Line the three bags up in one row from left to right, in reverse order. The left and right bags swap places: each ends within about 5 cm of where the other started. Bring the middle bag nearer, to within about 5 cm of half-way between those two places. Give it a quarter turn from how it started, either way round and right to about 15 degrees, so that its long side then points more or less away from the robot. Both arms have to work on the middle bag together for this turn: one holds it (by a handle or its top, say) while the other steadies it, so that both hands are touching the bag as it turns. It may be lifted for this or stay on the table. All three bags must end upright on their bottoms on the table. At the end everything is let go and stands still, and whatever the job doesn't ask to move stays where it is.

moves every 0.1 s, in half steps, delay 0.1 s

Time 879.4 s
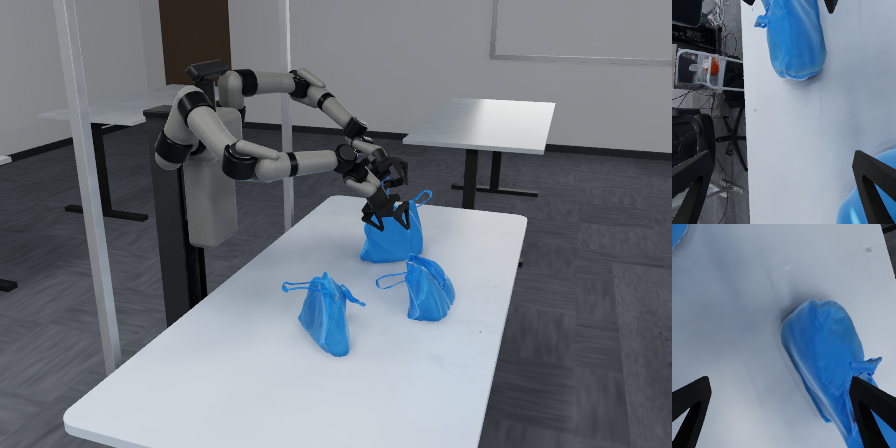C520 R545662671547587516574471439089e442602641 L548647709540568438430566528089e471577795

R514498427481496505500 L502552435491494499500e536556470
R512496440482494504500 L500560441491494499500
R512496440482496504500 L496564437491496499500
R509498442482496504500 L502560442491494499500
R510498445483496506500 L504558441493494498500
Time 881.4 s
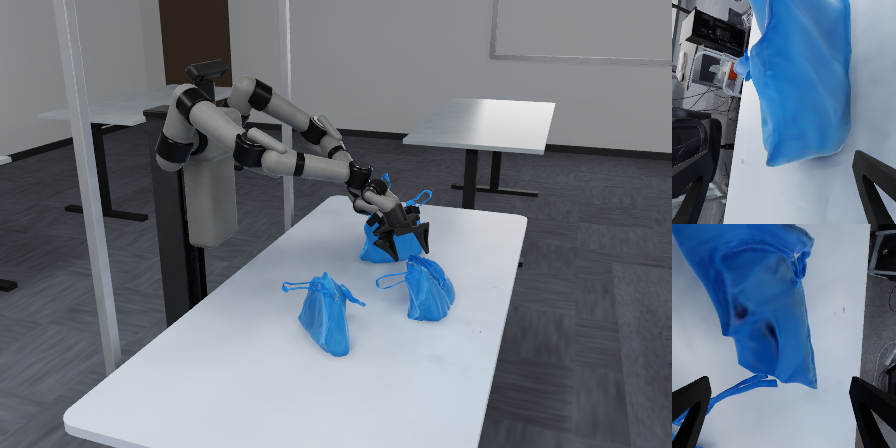C520 R553667635540590485580457457089e448597649 L555677675551554434433574508089e485610770

R499504498 L492512490
L495506493
L497506497
R499502503 L497506497
R497502503 L497504497
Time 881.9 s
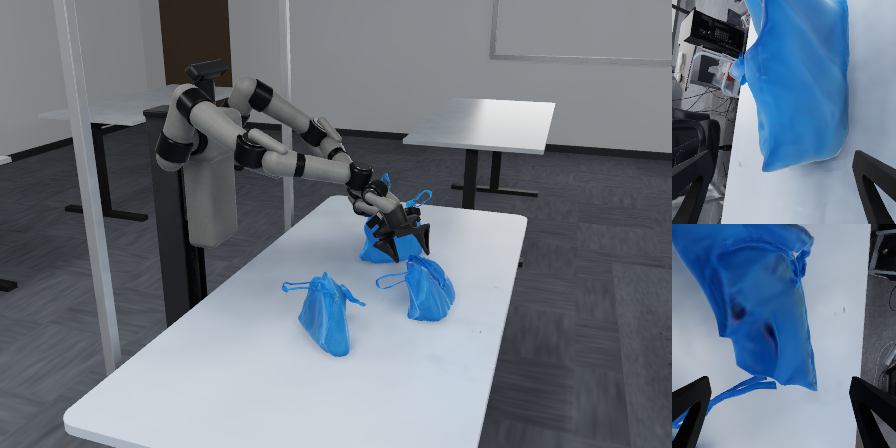C520 R553667635540591485580458457089e449597649 L555678674551555433432573508089e485612769

L499502496
hold
hold
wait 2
R507524495 L517514483500498500500
R512544493501498502500 L528526466
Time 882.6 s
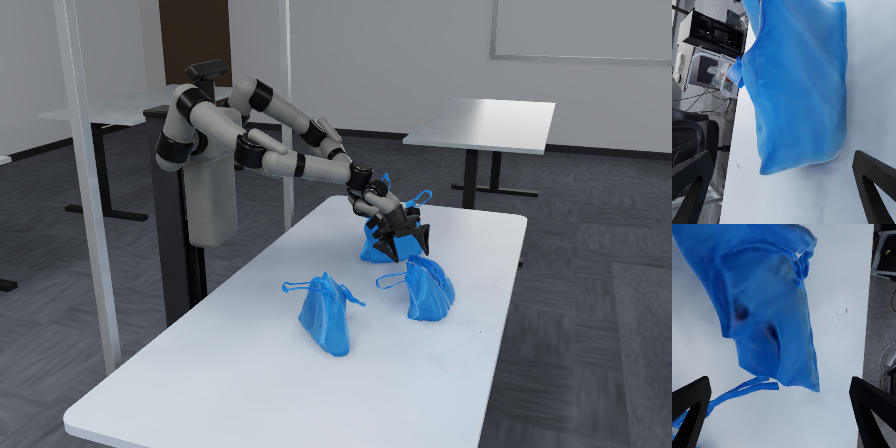C520 R554668635540591486580458457089e450598651 L557679674552555435432573508089e485613766

R506548494 L516522462
R507542502 L504518458
R514530503 L511514466498500501500
R513528502 L513514472
R508528505 L504514475
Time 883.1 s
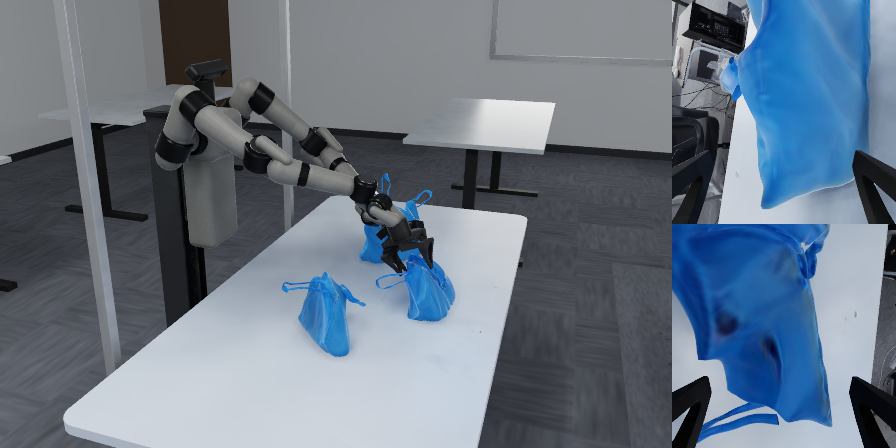C520 R556677632539591486580459457089e454603656 L562684667553555436432573507089e484618756

R505524507 L499508481
R504518505 L503504484498502501495
R505514502 L503504486498502501495
R503516501 L502504487498502501495
R503518503 L499506485498502501495
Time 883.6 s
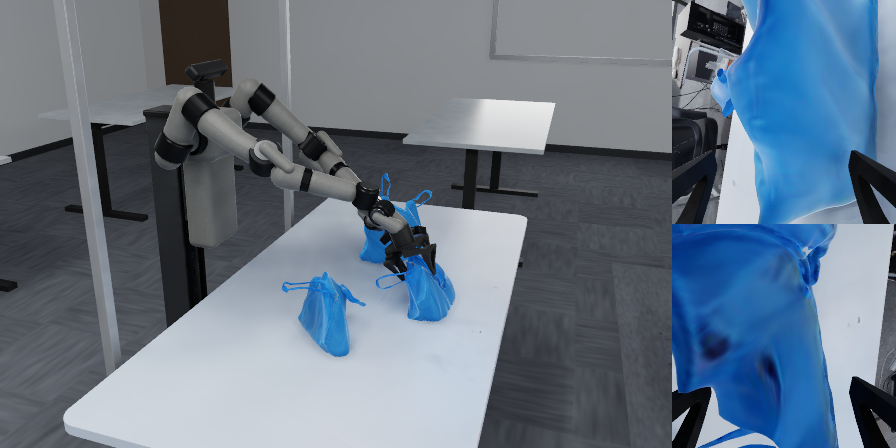C520 R558680632539591486580459457089e456606659 L564686664553555435432573507084e484619751

R503518503 L502504487497502499495
R504516505 L502504487
R503510508 L498502488
R503504508500498500494 L497500491498502501495
R502500506498498501494 L497498492498502501495
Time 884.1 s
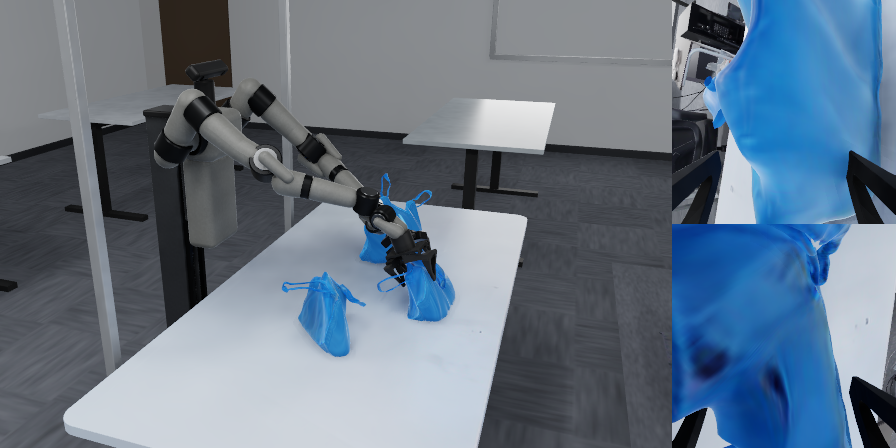C520 R558684632538591486581459457088e456610660 L564687663553555435432573507077e483620748

R502500506498498501488 L499496496498502501495
R504500505500500500488 L497496497498502501495
R503498503500500500488 L497496497498502501495
R501500504500500500488 L500498500500502500495
R501500502500500500488 L500498500500500500495
